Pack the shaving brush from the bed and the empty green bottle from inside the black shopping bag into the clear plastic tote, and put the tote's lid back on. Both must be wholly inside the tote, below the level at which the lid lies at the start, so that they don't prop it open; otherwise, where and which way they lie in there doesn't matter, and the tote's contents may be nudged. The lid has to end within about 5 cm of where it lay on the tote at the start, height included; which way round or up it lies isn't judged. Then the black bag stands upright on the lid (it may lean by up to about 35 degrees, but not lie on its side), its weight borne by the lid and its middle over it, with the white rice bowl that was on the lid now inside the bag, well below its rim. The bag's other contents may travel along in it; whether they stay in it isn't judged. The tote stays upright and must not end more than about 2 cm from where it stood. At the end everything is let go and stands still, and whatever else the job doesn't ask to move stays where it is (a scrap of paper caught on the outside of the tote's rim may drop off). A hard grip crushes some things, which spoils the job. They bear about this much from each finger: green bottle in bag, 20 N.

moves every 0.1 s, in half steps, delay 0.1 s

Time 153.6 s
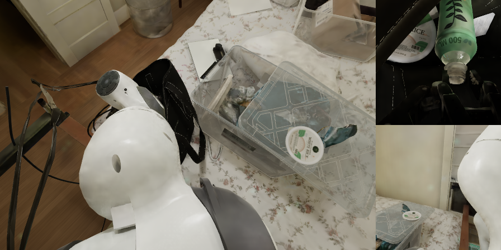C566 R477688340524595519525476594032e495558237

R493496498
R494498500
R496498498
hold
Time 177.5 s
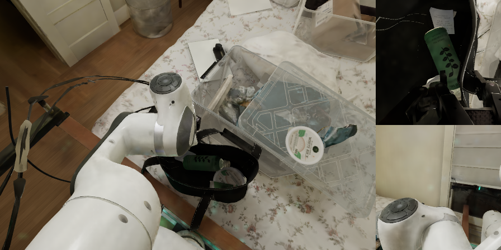C566 R505680312516599497556494583033e478562208

R500500497500500500472
R500500497500500500482
R500500497500500500491
R499500496498500501492
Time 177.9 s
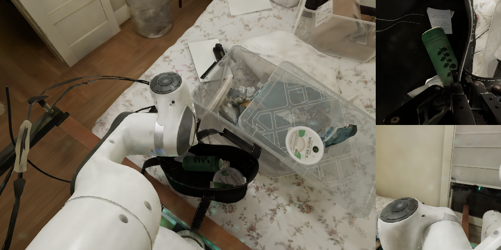C566 R505680313516599497556493583008e478562208

R499500496498500501492
R499500496
R499500496
R499500496
R499502496
R509488486
R521476479
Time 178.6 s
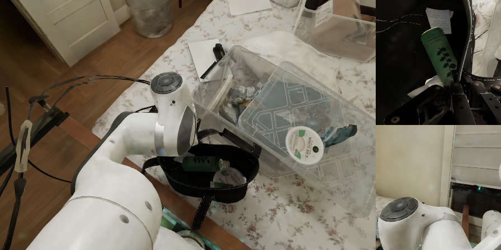C566 R505680313516599498556493583008e478562208

R535462470
R545450460
R551444455
R554440453
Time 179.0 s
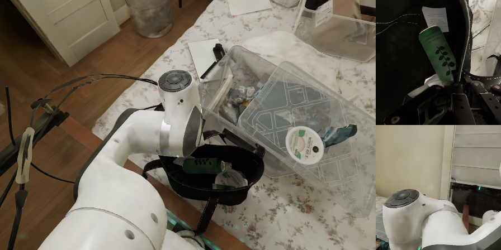C566 R509676310513599496556496582007e478563205

R558440451
R564438449503498495493
R569438448503498495493
R572438445503498497493
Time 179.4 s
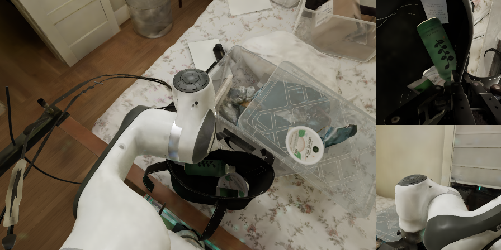C566 R516668305513599496557496582007e475566197

R576438444
R577438443504498499494
R580436443506498500494
R579436444507496502494
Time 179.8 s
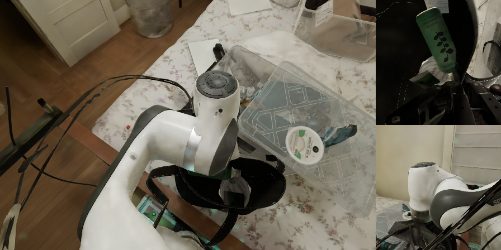C566 R526661298511599498557496582006e473569191

R567426452510496505495
R554414461512496511495
R524402485516496512495
R501390507519496515495e485516486
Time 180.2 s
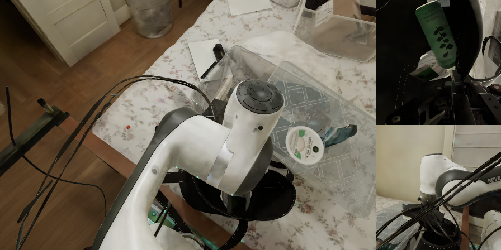C566 R534654290504600501558497582005e471572186

R468406536518496511495e488510495
R441426560515496508495
R423448573511498504495
R414462578508498501495
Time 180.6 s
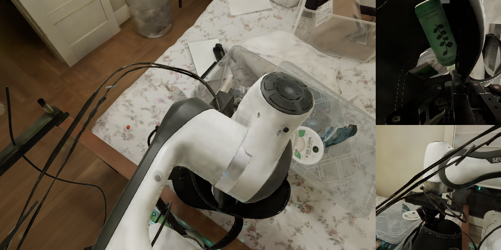C566 R529645292496600507557496582005e471574184

R411470581507500499495
R412474582508502501495
R419476584508502501495
R423478588508502501495
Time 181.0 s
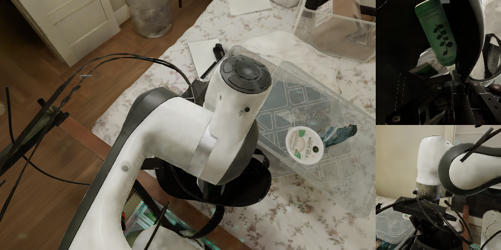C566 R517645298495600507556497583005e471574184

R427478590510504499495
R429480592510504499495
R433482588510504502495
R438482584510502502495
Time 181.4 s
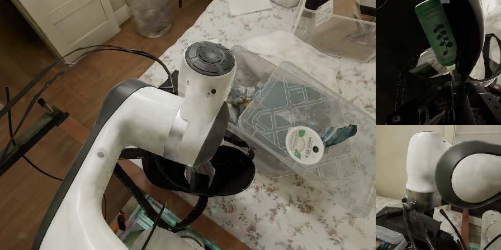C566 R505646307495600507556497583005e473571187

R447480576510502502495
R453478571510504502495
R469476559511504501495
R480474550511504501495
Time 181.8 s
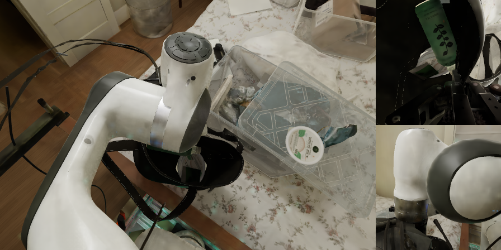C566 R497647312494600507556497583005e475569190

R489474542511504501495
R492474539510502499495
R492474539510502499495
R493474538510502499495
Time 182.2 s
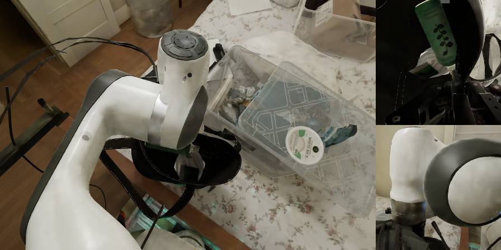C566 R496647313494600507556497583005e475568191

R495476534508502501495
R499484523506502500495
R502492511
R505500503
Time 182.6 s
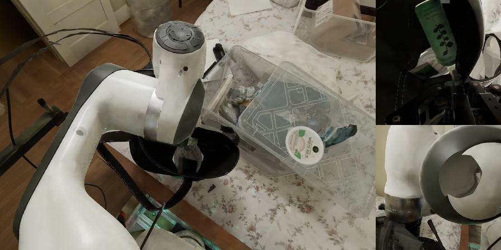C566 R495643318494599511556494582005e475568192

R504504499
R503502497
hold
hold
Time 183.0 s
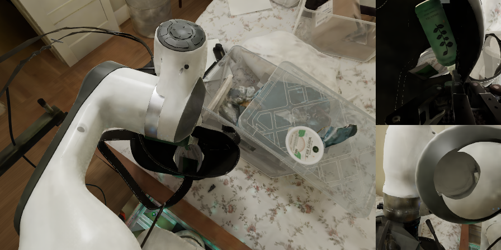C566 R496643318494599511557494582005e475567193

hold
R500512497
R500522497
R500532497
R503540497
R511540491
R518538487501500502495
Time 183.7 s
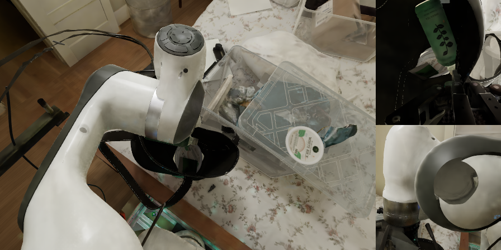C566 R495646319495599511557494582005e475567194

R527526479503500503495
R534516472504498505495
R542508466505496506495
R545502463508496506495
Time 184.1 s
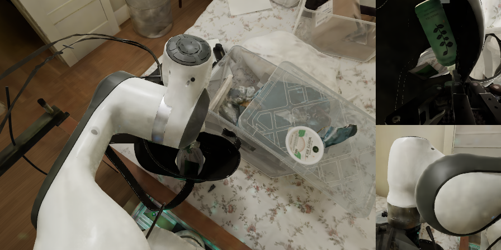C566 R499650317494599511558495581005e475567194

R547500459508496506495
R544500456509496508495
R543502455509496508495
R541504453508496509495
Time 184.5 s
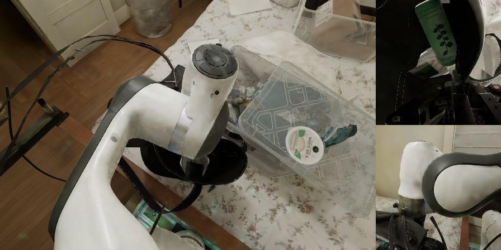C566 R506649314490599514559494581005e475568191

R539504453508496509495
R536504453509496511495
R522504462507496508495
R508504469505494506495
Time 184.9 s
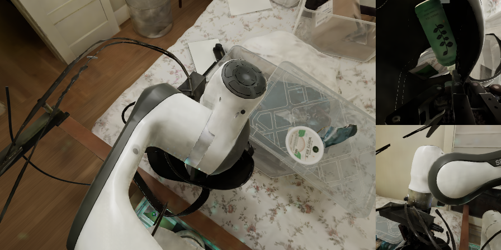C566 R512649310487598517559494580005e474570188

R496504477501494504495
R491504481500494503495
R491504481500496503495
R491504481500496503495
